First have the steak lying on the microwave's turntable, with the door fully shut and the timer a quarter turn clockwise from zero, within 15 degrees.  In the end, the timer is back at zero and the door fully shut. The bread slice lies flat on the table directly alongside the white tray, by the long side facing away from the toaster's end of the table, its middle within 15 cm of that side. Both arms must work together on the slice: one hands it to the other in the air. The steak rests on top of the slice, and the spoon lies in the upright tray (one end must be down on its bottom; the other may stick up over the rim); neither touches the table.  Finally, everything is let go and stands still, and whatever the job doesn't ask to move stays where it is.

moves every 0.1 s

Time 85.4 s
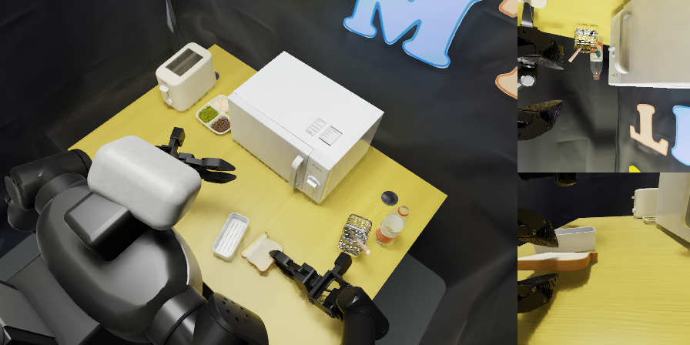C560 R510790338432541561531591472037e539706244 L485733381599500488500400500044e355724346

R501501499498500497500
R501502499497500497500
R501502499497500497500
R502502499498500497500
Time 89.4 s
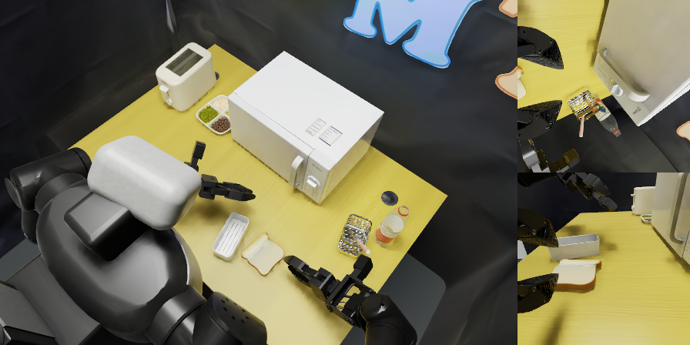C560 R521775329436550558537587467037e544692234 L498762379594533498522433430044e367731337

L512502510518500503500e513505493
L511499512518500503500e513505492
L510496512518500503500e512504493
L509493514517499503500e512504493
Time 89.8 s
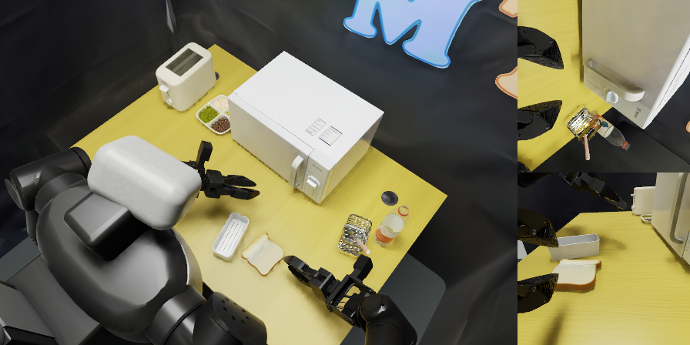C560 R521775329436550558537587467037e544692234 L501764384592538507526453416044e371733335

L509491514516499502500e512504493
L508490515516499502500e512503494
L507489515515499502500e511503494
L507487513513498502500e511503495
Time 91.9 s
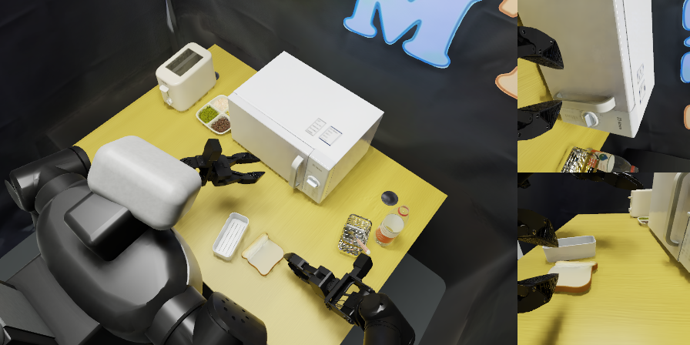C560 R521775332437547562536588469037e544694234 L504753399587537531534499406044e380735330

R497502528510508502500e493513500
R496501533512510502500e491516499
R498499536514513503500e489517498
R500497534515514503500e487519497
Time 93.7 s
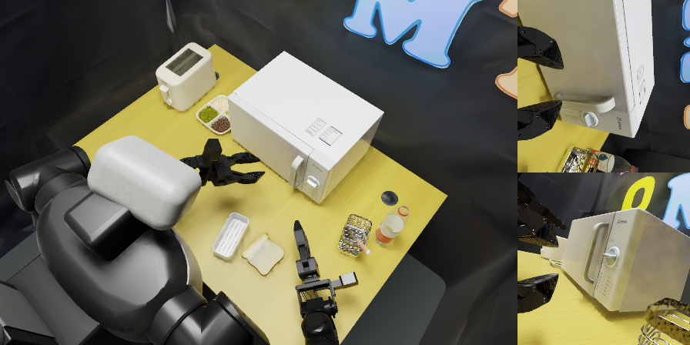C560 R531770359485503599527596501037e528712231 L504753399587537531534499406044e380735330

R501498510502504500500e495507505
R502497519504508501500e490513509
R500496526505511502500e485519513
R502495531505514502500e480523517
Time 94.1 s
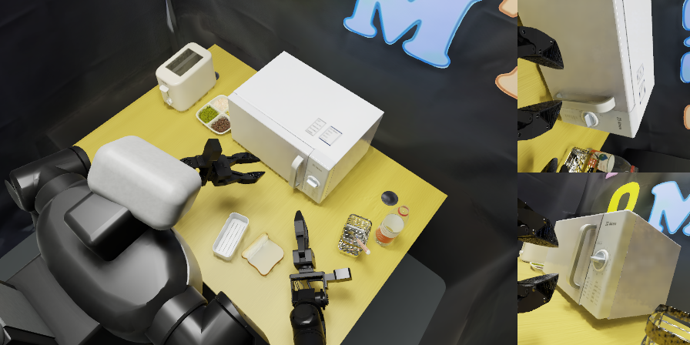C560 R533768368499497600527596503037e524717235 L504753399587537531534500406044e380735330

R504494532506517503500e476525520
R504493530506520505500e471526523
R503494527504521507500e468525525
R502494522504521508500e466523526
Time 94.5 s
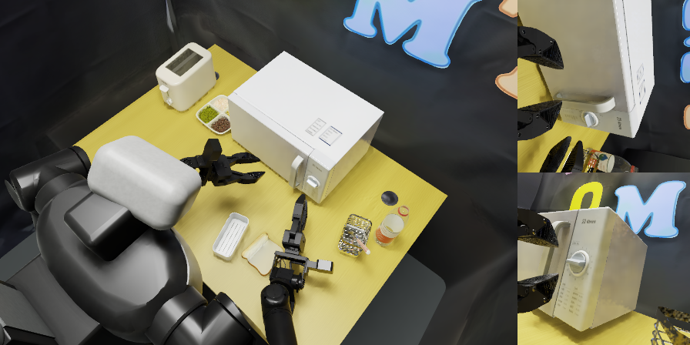C560 R537764380530490595522598503037e512727244 L504753399587537531534500406044e380735330

R502494517503521509500e465520527
R500499511501520511500e466516526
R499500506501519511500e468513525
R496501503501517510500e470510523
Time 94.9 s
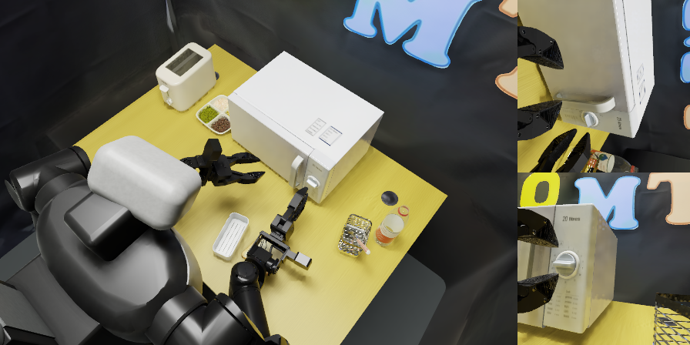C560 R539763383558494581509600501037e499734255 L504753399587537531534500406044e380735330

R495503500500513509500e475507519
R495505498499509507500e482504513
R497503498499506504500e489502508
R497502499e495501504
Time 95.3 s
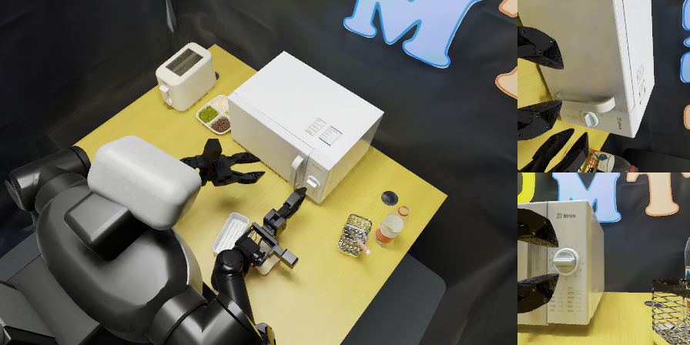C560 R537763383567500574500600500037e493735260 L504753399587537531534500406044e380735330

R498502499
hold
hold
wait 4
R503500503500500500488
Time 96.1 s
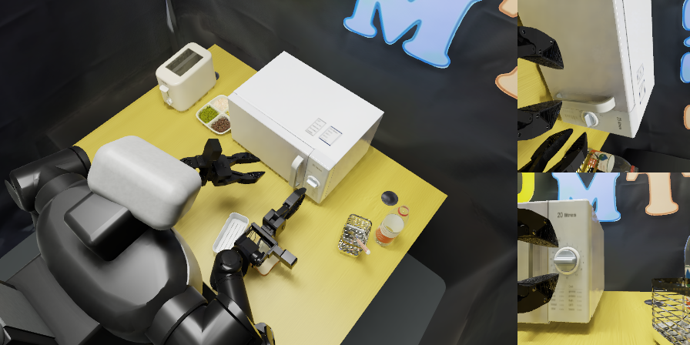C560 R537764383568500574500600500036e492735261 L504753399587537531534500406044e380735330

R505500505500500500488
R506498507501500500491
R506498507
R506498507
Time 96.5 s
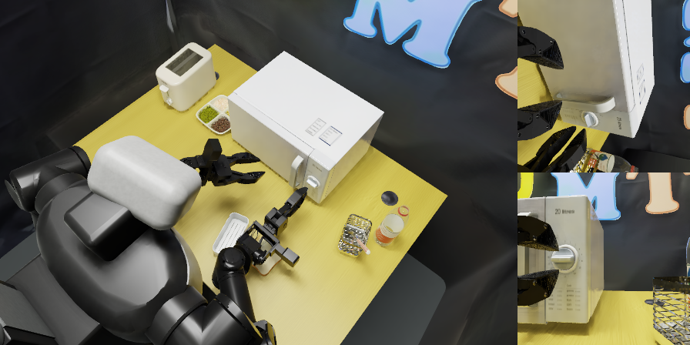C560 R539765385568500574500600500026e493735262 L504753399587537531534500406044e380735330

R505497506e511498507
R505497506e512497507
R503496507
R503497505
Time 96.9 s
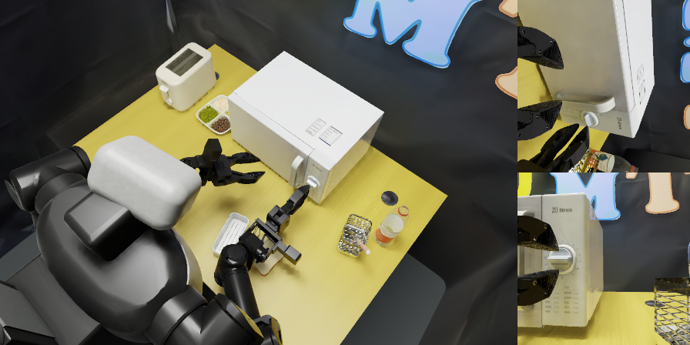C560 R540765386568500573500600500026e496735264 L504753399587537531534500406044e380735330

R503498504
R503498505
R503498506
R504498505e509498506
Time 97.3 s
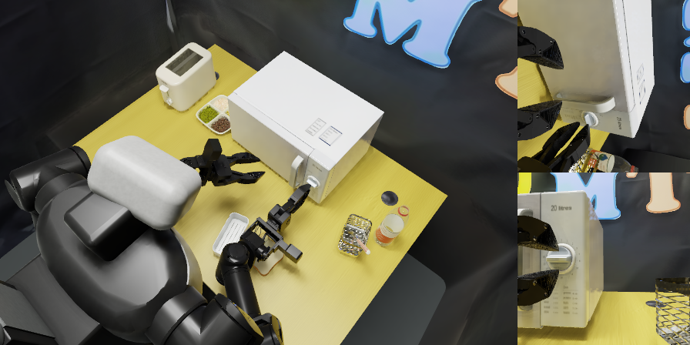C560 R541765387568500573500600500026e497735265 L504753399587537531534500406044e380735330

R504497505e510497506
R504496506
R503497505
R503498505
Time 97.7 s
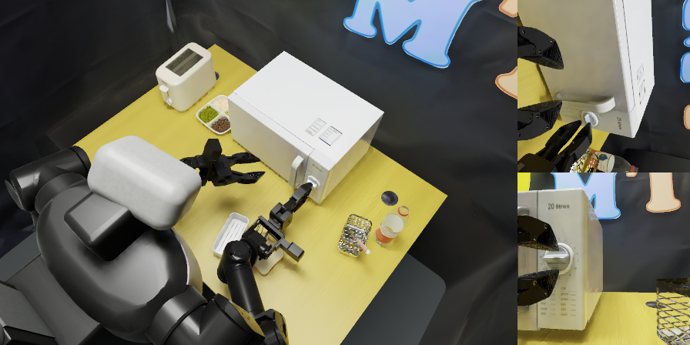C560 R542765389568500574500600500026e499734267 L504753399587537531534500406044e380735330

R502497504
R502497503
R501498502
R501498502
R501498502
R501498502
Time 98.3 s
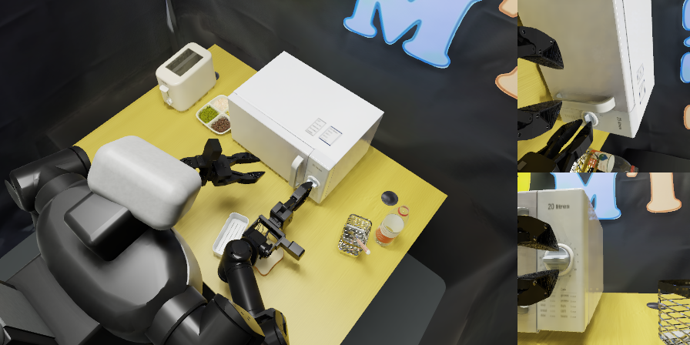C560 R543764389568500574500600500026e499734268 L504753399587537531534500406044e380735330

R501499501
hold
hold
hold
R500500500500500500474
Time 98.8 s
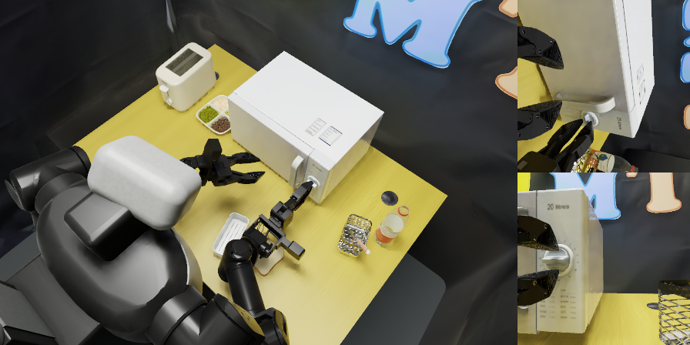C560 R543764389568500574500600500022e499734268 L504753399587537531534500406044e380735330

R500500500500500500474
R500500500500500500483
R500499500500500500493
R500499500500500500492
R500499500500500500492
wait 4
R500499500496500495492
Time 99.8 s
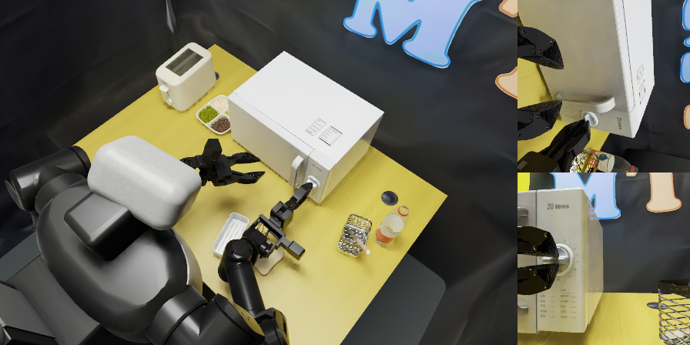C560 R543764389568500574501600499008e499734268 L504753399587537531534500406044e380735330

R500499500492500491492
R500500500488500486492
R500500501486499484492
R500500501486499484492
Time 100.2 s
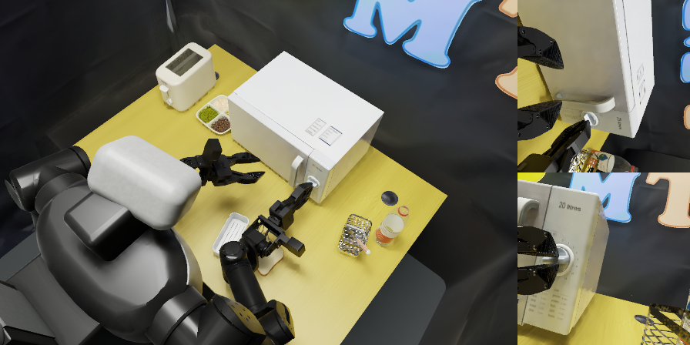C560 R543764389568501574519596482008e503732272 L504753399587537531534500406044e380735330

R500500501486499483492
R500500501486500483492
R499500501486500483492
R500500501486499484492
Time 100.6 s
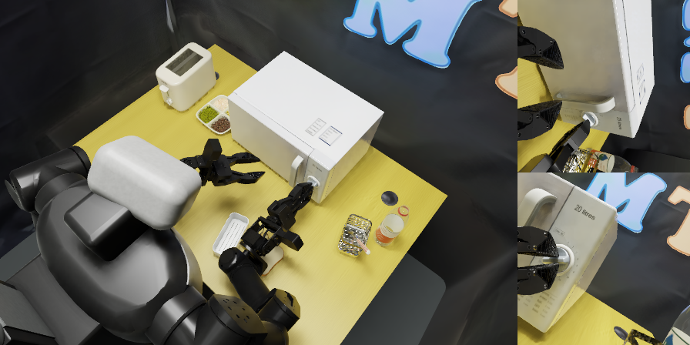C560 R543764389568500573540584463008e507730277 L504753399587537531534500406044e380735330

R500500501486499484492
R500500501485499483492
R500500501485499483492e508496501
R500500501485499483492e508497497
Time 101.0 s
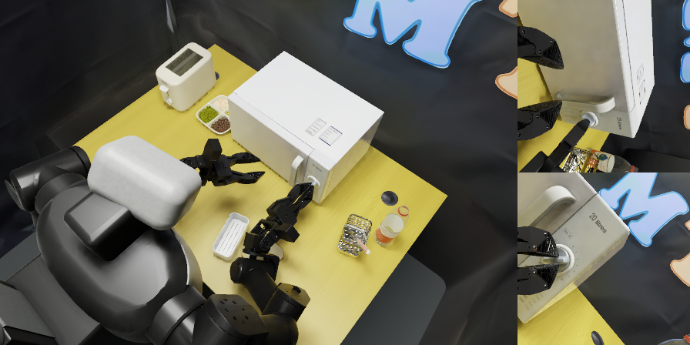C560 R543764389568500574558562447008e512727280 L504753399587537531534500406044e380735330

R500501501486500484492
R500501501486499484492
R500501501486499483492
R500501501485499484492
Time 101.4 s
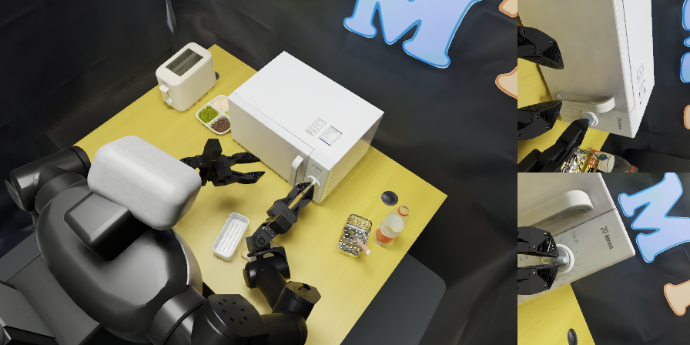C560 R543764389568499574569535437008e517724280 L504753399587537531534500406044e380735330

R500501501485500484492
R500501501486500484492
R500501501486499485492
R500501501488499488492
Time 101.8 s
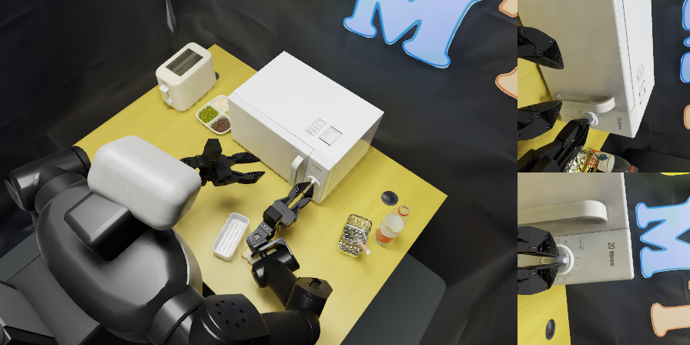C560 R543764389568499574574509433008e524719281 L504753399587537531534500406044e380735330

R500501501491500491492
R500502500495500495492e502499497
Re499502496
hold
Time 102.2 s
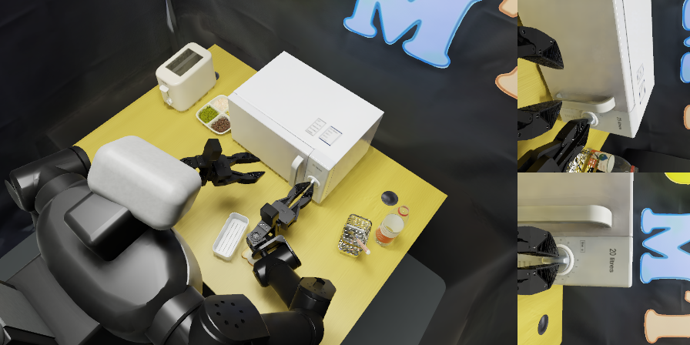C560 R543764389567499574574497433008e526718280 L504753399587537531534500406044e380735330

hold
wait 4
R500502500500500500532
R500502500500500500532
R500502500500500500527
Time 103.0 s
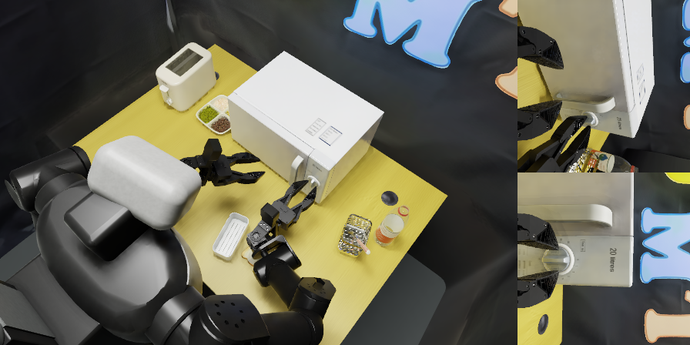C560 R543764390567499574574497433033e526718280 L504753399587537531534500406044e380735330

R499501500500500500511
hold
hold
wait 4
R496498496 L503501499
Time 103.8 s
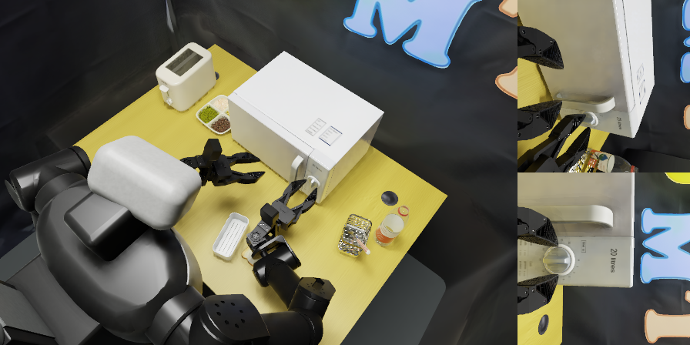C560 R543764389568499574574497432039e526718280 L505753399587537531534499406044e380735330

R493496491499499501500 L506501498500499500500
R490497489 L508502497
R493496491 L507502497500499500500e493500516
R495495494499498500500e505500486 L509503498500498500500e492500520
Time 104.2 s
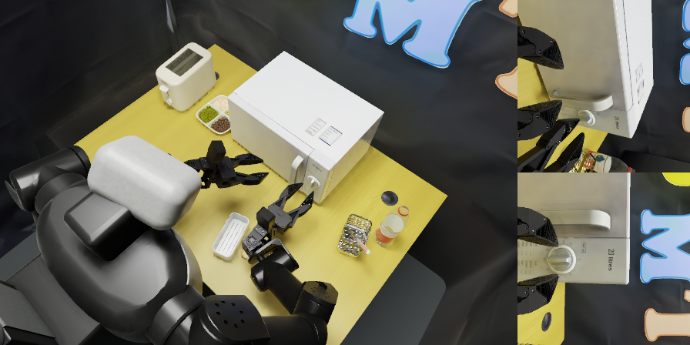C560 R539763386566500575575497434039e528717277 L507754399587537533536499407044e381735332

R498494494498497500500e508498483 L511505497502498501500
R500495492498497502500 L515504494501498500500
R498495494498496502500 L515504494500498499500e504501509
R500494494498496501500 L515503495500498499500e502501514
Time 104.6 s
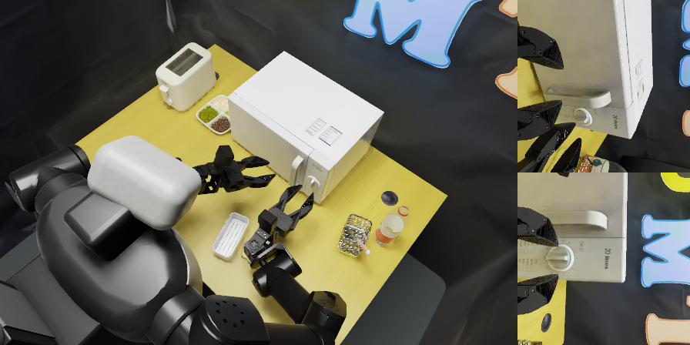C560 R539761383563504578578497437039e532715270 L513755397586536537540500408044e382736335

R500493494498496501500 L513505496501498500500
R500494493498496501500 L514504495
R500494494498495501500e510491483 L515505495500498499500e507501510
R500494493497495501500e510491483 L515504497500497499500e506500515
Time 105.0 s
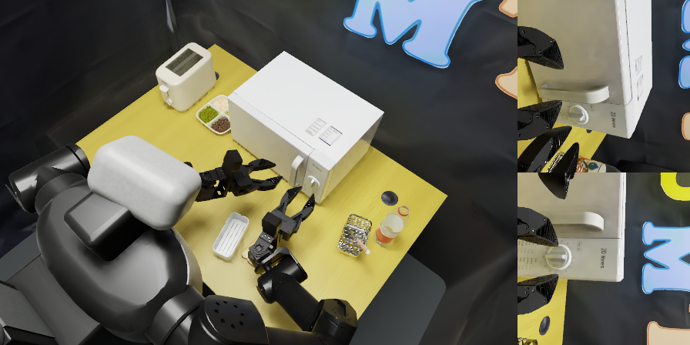C560 R539758380558507581582496443039e537711265 L518756396585535541543499410044e385736338

R501493492497496502500 L514506497
R500493494497496502500 L515505498500499500500
R500493494498496501500 L514504499500497500500
R499494493498495501500 L514504500e508499517
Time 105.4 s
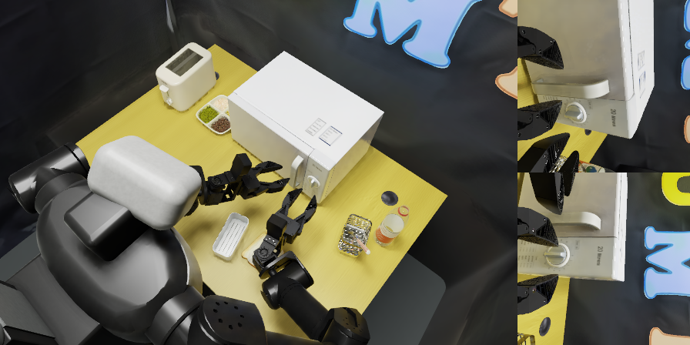C560 R539756377552511584585496448039e541707260 L524758395583535543546499411044e390737340

R500495492497495501500 L514505502e506498524
R500493493497496501500 L513506506
R500493494498496502500 L512506504
R499492492497495502500 L511505504
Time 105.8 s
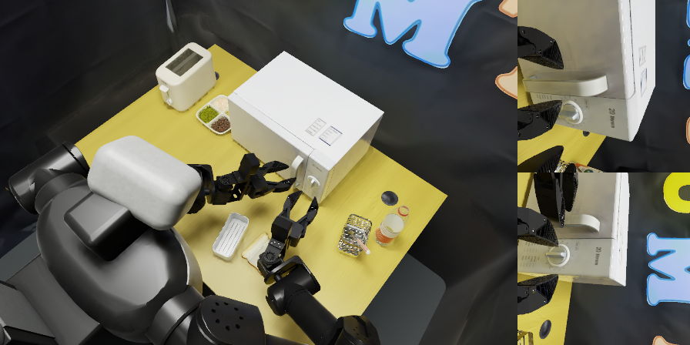C560 R538754375547515587588496453039e544701254 L529760397583535543546500411044e393736347

R500491489496494502500 L510504504e505497518
R500491492497495502500 L507503503e502497521
R501492491497495501500 L502503503
R499491490497494502500 L500502500
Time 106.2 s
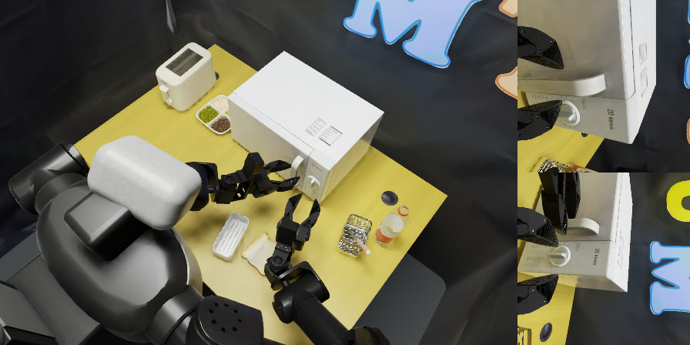C560 R538750371539521590592497461039e547695248 L532760398583534543546500411044e394736352

R501492491497495502500
R500492492497495501500 Le497497513
R499493492497495501500 Le496496515
R500493492497496501500
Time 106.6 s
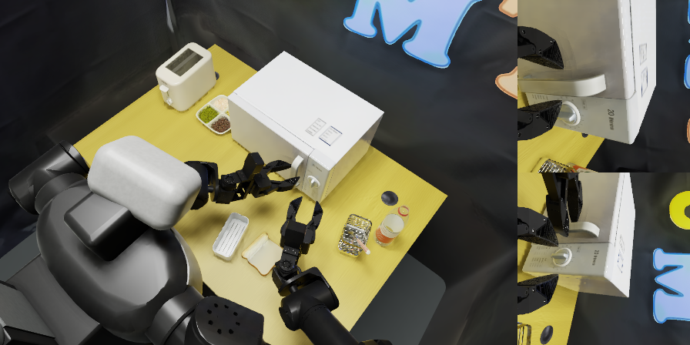C560 R538748367532525591595497468039e548688241 L531760398583534543546500411044e393735355

R500494494498496501500
R500494495498496501500
R500496494498497501500
R500495495499498501500 Le497496513
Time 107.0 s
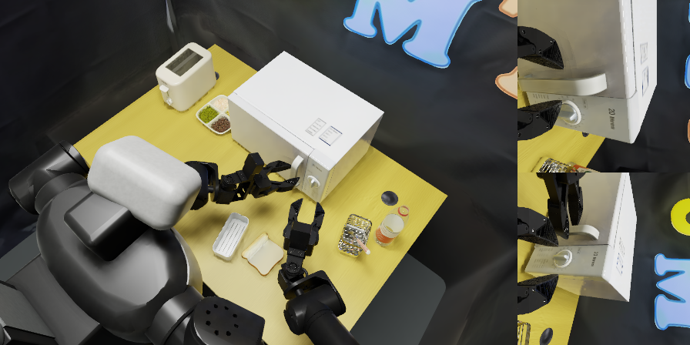C560 R538746365527528592596498472039e549684237 L531761398583535543546499411044e393735355

R500496495498498501500 Le497496514
R499496496498497501500
R500496496499497501500
R500497497
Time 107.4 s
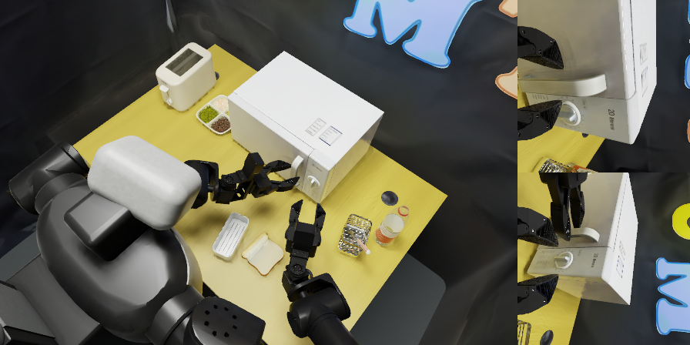C560 R538744364523530593597498476039e549681234 L531761398583535543546500411044e393734358

R500498497499499501500
R499498497498498501500
R500497496 Le499497509
R500496497499498501500 Le499497510
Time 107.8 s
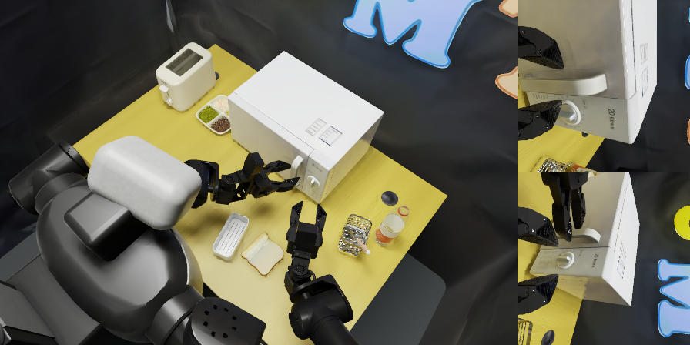C560 R537743363521532593598499478039e548680232 L531761398583535543546499411044e393734359

R499497497
R501496497499498500500
R499496497
R501495497499498501500
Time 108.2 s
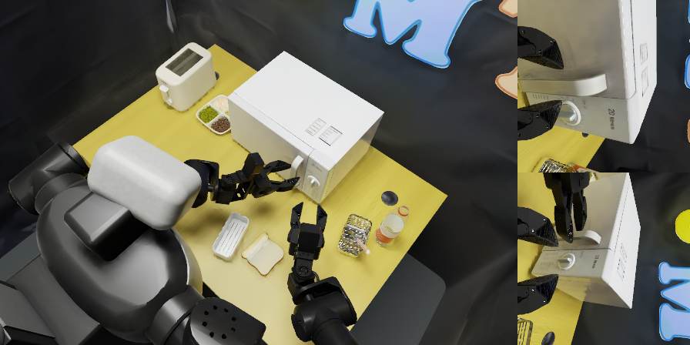C560 R537743361519533593598499480039e548678230 L531761398583535543546500411044e392733360

R499496497
R501496499
hold
hold
hold
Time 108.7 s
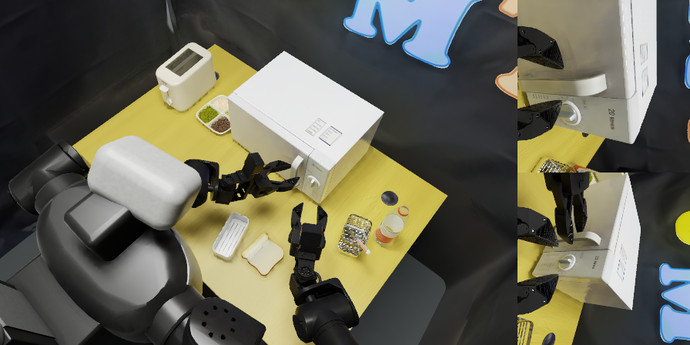C560 R537742361517533593598500482039e548677229 L531761398583535543546500411044e392733360

L500500500500500500460
L500500500500500500460
L500500500500500500466
L499500502501499500477
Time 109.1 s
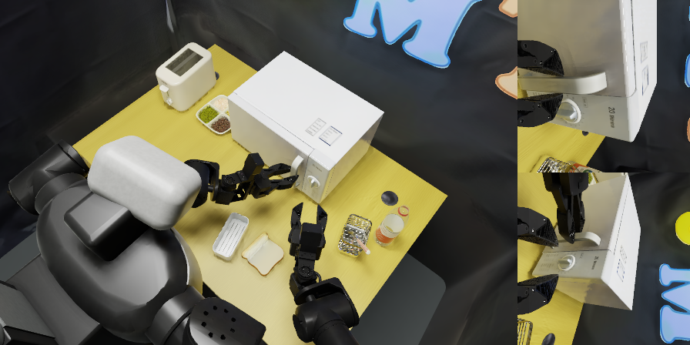C560 R537742361517534593598500482039e548677229 L532761398584535542545499411024e392733360

L499500502501499500477
L500500502501499500477
L500500502
L499500502
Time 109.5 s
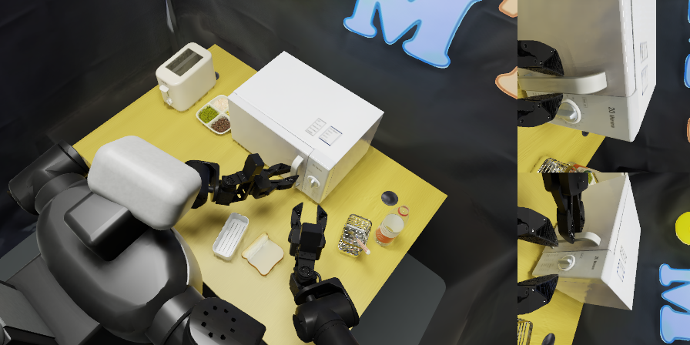C560 R537742361517534593598500482039e548677229 L532761398584534543546500411024e392733360

L499500502
L500500502
L500500502
L499500502
L496500499500501500490
L493500497
L490500494500503500490
L488500493500504500490
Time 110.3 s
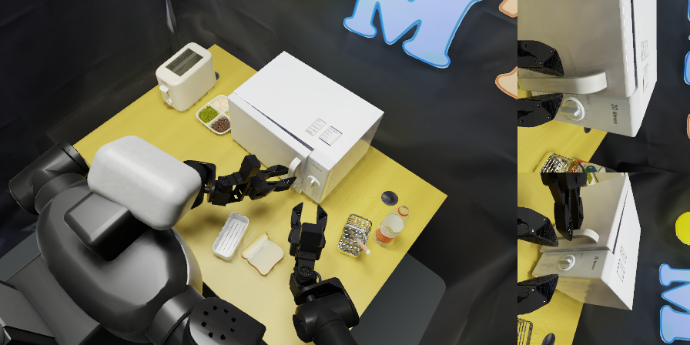C560 R537742361517534593598500482039e548677229 L529761395585534540543500410024e389733361

L487500492500504500490
L490500495
L490500495500502500490
L488500494500503500490
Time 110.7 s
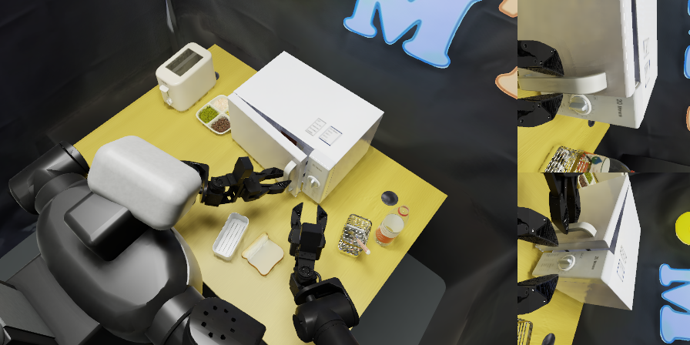C560 R537742361517534593598500482039e548677229 L526761393586534537540500408024e385732361

L487500493500504500490
L487500494500504500490
L487500494500503500490
L486500494500503500490
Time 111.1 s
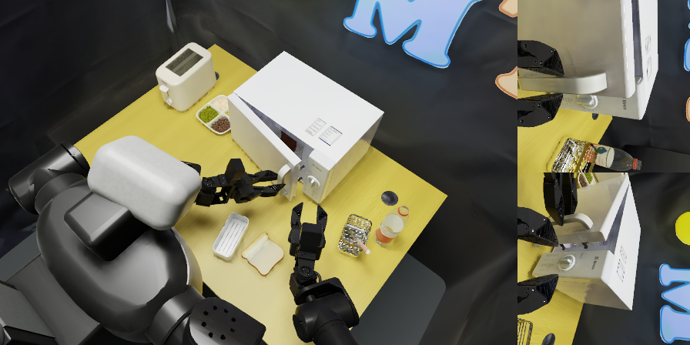C560 R537742361517534593598500482039e548677229 L520761389588534532534500406024e378730363

L486500494500504500490
L487500495500504500490
L487500495500503500490
L486500495500503500490
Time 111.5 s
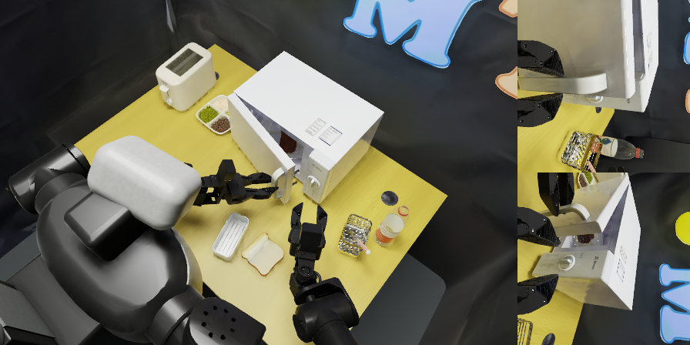C560 R537742361517534593598500482039e548677229 L515761387590534527529500404024e371728364

L485500495500504500490
L486500495500504500490
L486500496500503500490
L486500496500503501490
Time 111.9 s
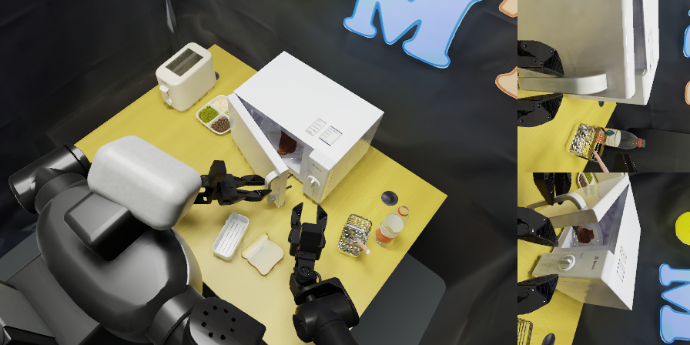C560 R537742361517534593598500482039e548677229 L510761384591534522524500403024e365724365

L486500496500503501490
L486500496500503500490
L486500497500504500490
L486500497500504500490
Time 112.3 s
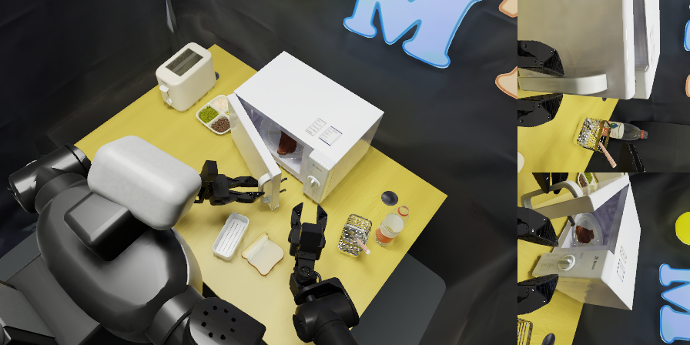C560 R537742361517534593598500482039e548677229 L504761382592534517519500402024e360721367

L485500497500504500490e486491500
L486500497500503500490
L486500498500503500490
L485500498500503500490
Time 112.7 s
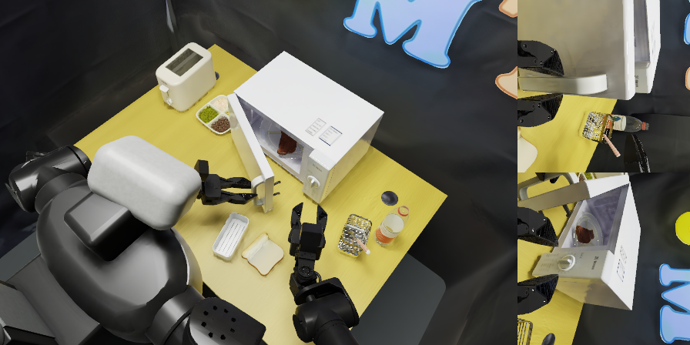C560 R537742361517534593598500482039e548677229 L500761381593534513514500401024e355717367

L484500498500504500490
L486500498500503500490
L486500499500503501490
L486500499500503501490
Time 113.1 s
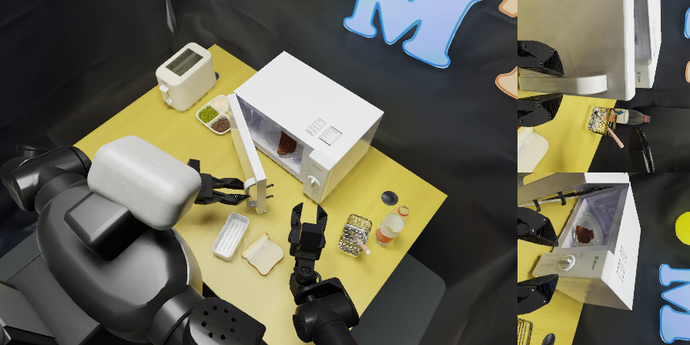C560 R537742361517534593598500482039e548677229 L493761379594534508508500400024e350712369

L487500499500503500490
L489500500500503500490
L490500500
L491500500500502500490
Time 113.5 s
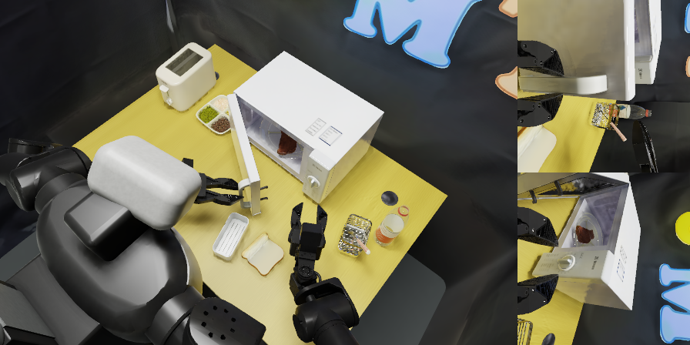C560 R537742361517534593598500482039e548677229 L489761379594534504505500400023e347707371

L492500500
L492500501500502500490
L493500501
L494500501500502500490
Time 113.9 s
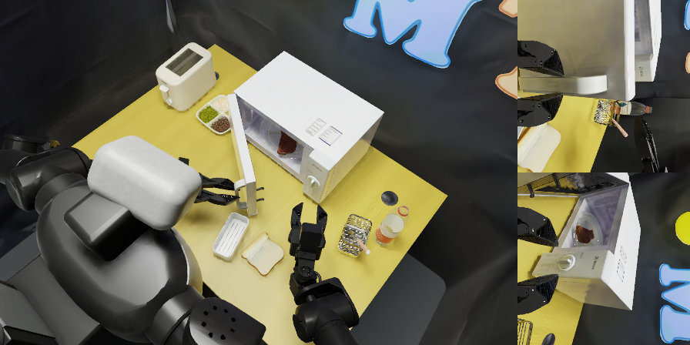C560 R537742361517534593598500482039e548677229 L486761378594534502502500400023e345705372

L494500501
L494500501
L495500501500501500490
L495500501
